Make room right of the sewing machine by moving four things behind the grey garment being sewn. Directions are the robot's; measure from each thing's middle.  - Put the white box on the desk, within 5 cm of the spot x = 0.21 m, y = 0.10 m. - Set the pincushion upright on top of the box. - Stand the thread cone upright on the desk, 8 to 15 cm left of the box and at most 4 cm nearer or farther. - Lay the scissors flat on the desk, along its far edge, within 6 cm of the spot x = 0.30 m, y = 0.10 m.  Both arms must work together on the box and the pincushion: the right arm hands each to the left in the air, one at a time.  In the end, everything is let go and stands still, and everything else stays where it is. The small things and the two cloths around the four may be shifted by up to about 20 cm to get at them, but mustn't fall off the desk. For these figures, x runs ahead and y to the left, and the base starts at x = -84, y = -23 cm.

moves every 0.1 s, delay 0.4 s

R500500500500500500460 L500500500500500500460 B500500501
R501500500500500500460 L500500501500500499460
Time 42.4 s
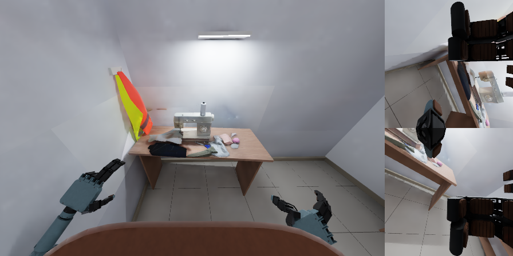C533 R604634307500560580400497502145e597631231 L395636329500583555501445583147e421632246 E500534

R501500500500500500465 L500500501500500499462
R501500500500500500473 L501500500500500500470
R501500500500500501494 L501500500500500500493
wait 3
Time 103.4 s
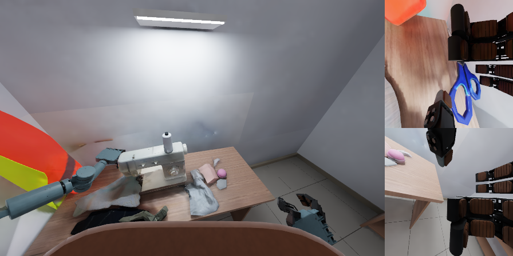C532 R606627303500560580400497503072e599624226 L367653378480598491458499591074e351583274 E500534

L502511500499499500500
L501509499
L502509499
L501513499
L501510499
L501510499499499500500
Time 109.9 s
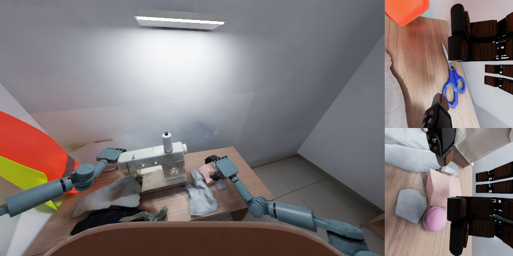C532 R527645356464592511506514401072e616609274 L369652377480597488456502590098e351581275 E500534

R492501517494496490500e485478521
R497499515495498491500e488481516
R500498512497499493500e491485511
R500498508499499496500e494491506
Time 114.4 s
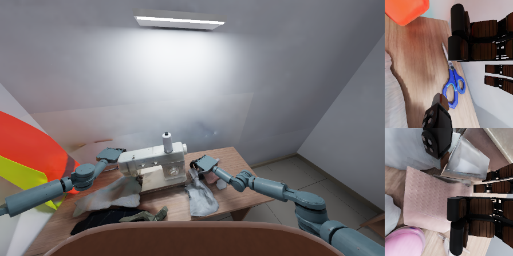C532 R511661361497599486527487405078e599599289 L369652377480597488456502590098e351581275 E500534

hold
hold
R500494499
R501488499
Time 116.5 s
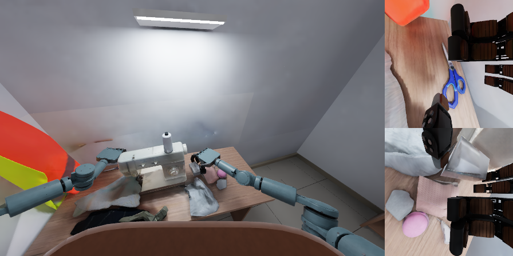C532 R512645361496599486527487405078e606603285 L369652377480597488456502590098e351581275 E500534

R504478499507504504500e511503495
R509476496506507506500e516504493
R518479494504511505500e519504491
R527489491501513502500e520504490
R531500487497513500500e519503489
R533509484495512498500e518502490
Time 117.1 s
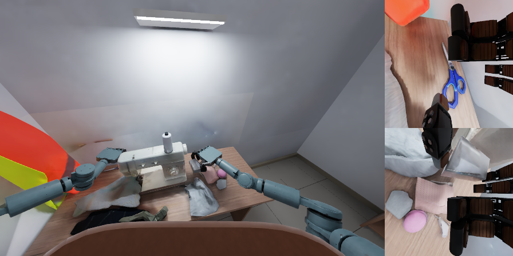C532 R513638361491599494523496403078e609603283 L369652377480597488456502590099e351581275 E500534

R528513484494509496500e514501492
R518510489495505497500e508501495
R506504495e503500498
hold
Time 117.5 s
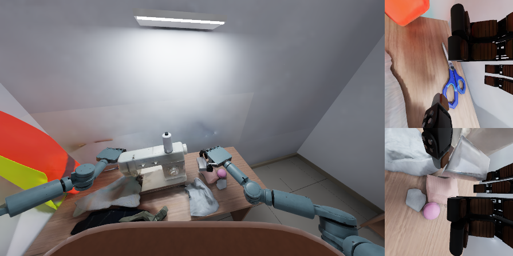C532 R525634357489599497504498400078e616605280 L369652377480597488456502590099e351581275 E500534

hold
hold
hold
R494497497e497499502
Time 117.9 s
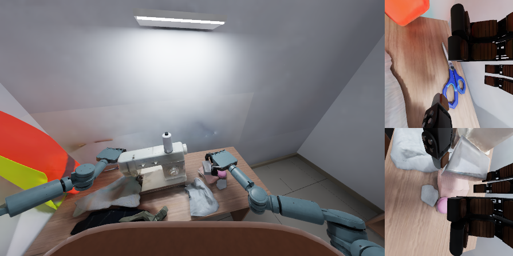C532 R531638353492599493497492400078e620605278 L369652377480597488456502590099e351581275 E500534

R479490488497500504500e488498508
R461483476493500507500e478496513
R451481462490499506500e469494517
R449485448487497503500e464491518
R455492439486495499500e463489517
R466498439487493495500e466489514
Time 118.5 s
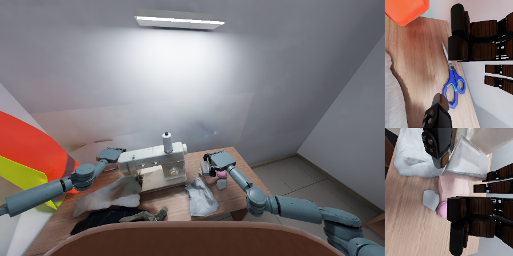C532 R526635350488599489497489401078e616604280 L369652377480597488456502590099e351581275 E500534

R479502448490493493500e473490510
R489502467495495495500e483493506
R495500487498498498500e493497503
R499500498
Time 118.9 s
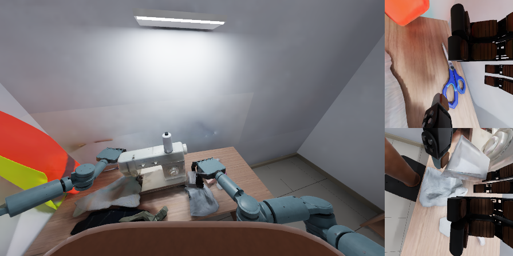C532 R507631328488594470500469405078e603601287 L369652377480597488456502590099e351581275 E500534

hold
hold
hold
L499500499e500501499
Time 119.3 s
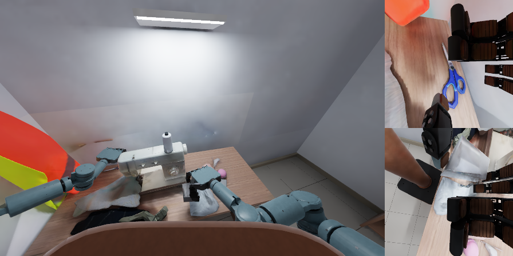C532 R503632316495592462504462407077e596599289 L369652377480597488456502590099e351581275 E500534

L499500495501500502500e499500498
L498500490502499505500e498499497
L498500484502499507500e496499495
L498498479503499508500e495498493
L499496474504499508500e493497492
L500493469505500508500e493496491
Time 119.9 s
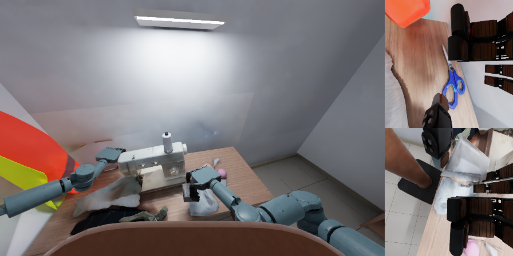C532 R503632316495592462504462408077e596599289 L368651376478597490455499589099e350580274 E500534

L500491466505499508500e492496491
L501489463505498507500e493496491
L502487460506499504500e493495491
L501485459506498503500e492494491
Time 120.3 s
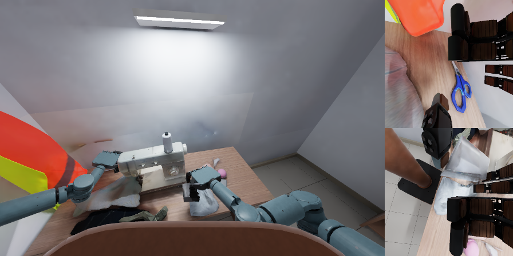C532 R503632316495592462504462408077e596599289 L367649367467594495454489588099e348580272 E500534

L499485459504497502500e493495491
L499485461504497500500e493495492
L497484463504497500500e494495493
L496486467503497499500e495495494
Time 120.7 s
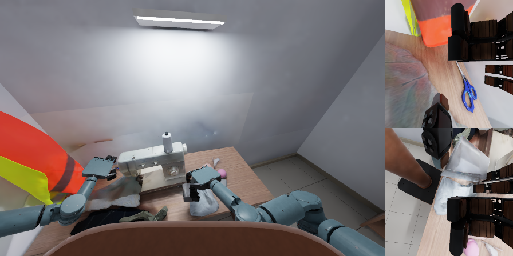C532 R503632316495592462504462408077e596599289 L367644351458591502453477585099e345578268 E500534

L496489473502497498500e496496495
L497492480501497499500e497497496
L498495488e499499498
L500498496e499499499
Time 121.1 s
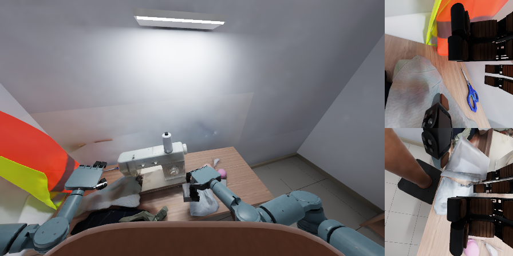C532 R503632316495592462504462408077e596599289 L366637335458590506449471581099e343576265 E500534

L500500499
hold
hold
hold
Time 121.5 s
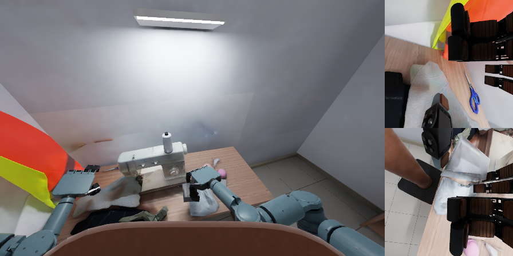C532 R503632316495592462504462408077e596599289 L365634328459591506446470579099e342575264 E500534

L504502498499500501500e501502501
L513508492497503503500e505508504
L526515483494506506500e510515508
L537520474492509509500e515524511
L546521468490511509500e520529512
L550519462490512510500e525533511
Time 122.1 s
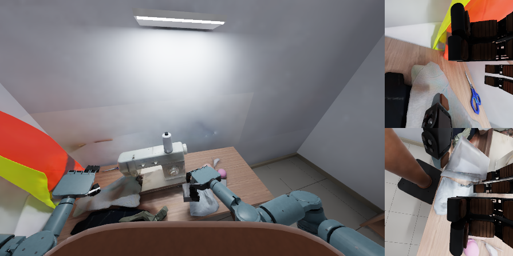C532 R503632316495592462504462408077e596599289 L366635327457590505447470580099e342576264 E500534

L551515459491513510500e529536508
L549512457492513508500e531535505
L545506460493512507500e531533502
L539502463494511506500e530529500
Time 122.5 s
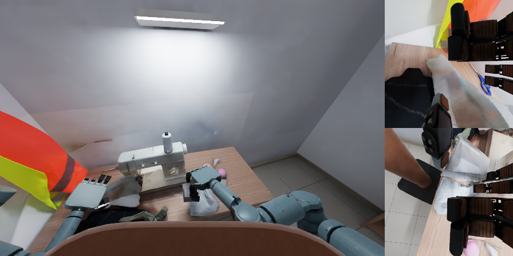C532 R503632316495592462504462408077e596599289 L382642315444583501463474589099e349586268 E500534

L531500469495509504500e526523499
L523499477496507503500e520517498
L514499486498504501500e512510498
L506500494e505504499
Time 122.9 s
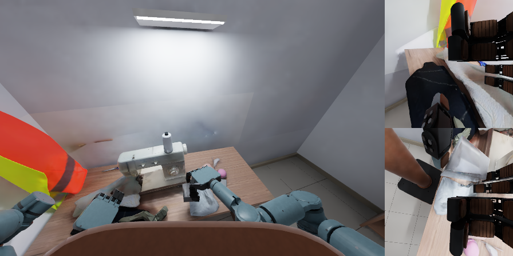C532 R503632316495592462504462408077e596599289 L401645298433574503483480596099e361599270 E500534

hold
hold
hold
hold
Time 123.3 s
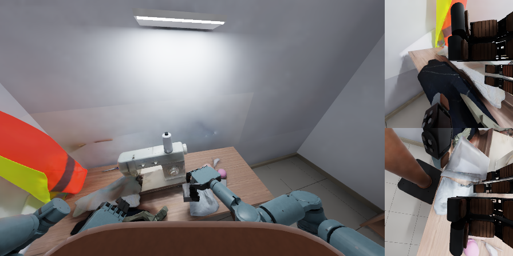C532 R503632316495592462504462408077e596599289 L409645290430571506492484598099e369606270 E500534

L502500502e501499502
L507502506499499496500e504499505
L514505511498498492500e508498510
L521506516498497489500e512497514
L529505520498496486500e516496517
L536503523497495483500e520494521
